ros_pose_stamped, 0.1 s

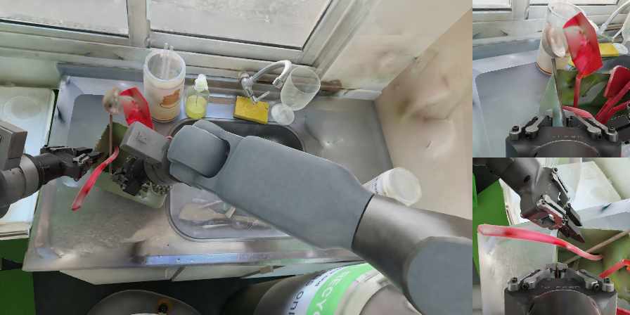R 338 214 146, -1 53 -84, 100 4 1, 4. L 381 270 146, 67 -26 -69, -16 -97 20, 17. Camera 128 53 834, 46 -10 -88, 26 -94 24
right_pose: {position: {x: 0.3379, y: 0.2137, z: 0.1456}, orientation: {x: -0.666, y: -0.693, z: -0.196, w: 0.198}}
right_gripper: {position: 0.0043}
left_pose: {position: {x: 0.3806, y: 0.2701, z: 0.1460}, orientation: {x: 0.920, y: -0.036, z: 0.371, w: 0.125}}
left_gripper: {position: 0.0168}

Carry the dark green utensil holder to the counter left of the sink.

right_pose: {position: {x: 0.3277, y: 0.2425, z: 0.1296}, orientation: {x: -0.657, y: -0.702, z: -0.187, w: 0.201}}
right_gripper: {position: 0.0000}
left_pose: {position: {x: 0.3660, y: 0.2980, z: 0.1293}, orientation: {x: 0.922, y: -0.021, z: 0.365, w: 0.124}}
left_gripper: {position: 0.0000}
